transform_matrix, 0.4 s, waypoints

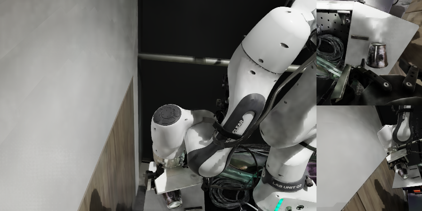R 350 54 132, -2 -17 -99, 94 34 -8, 88. Camera 311 770 976, 9 -80 -59, -99 -11 0
matrix: -0.344 0.939 -0.024 0.350 0.927 0.336 -0.168 0.054 -0.150 -0.080 -0.985 0.132; gripper: 0.088

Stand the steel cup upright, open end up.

matrix: -0.275 0.945 -0.177 0.344 0.856 0.324 0.403 0.045 0.438 -0.041 -0.898 0.116
